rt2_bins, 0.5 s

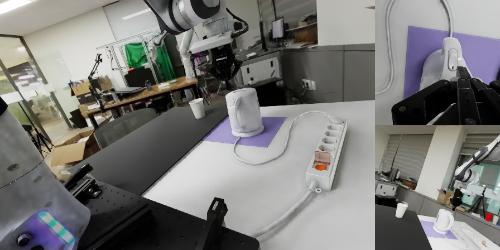R 620 -107 231, 0 0 -100, -6 100 0, 0. Camera -4 -418 382, 70 63 -34, 56 -78 -28

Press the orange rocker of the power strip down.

0 128 128 128 128 128 128 255
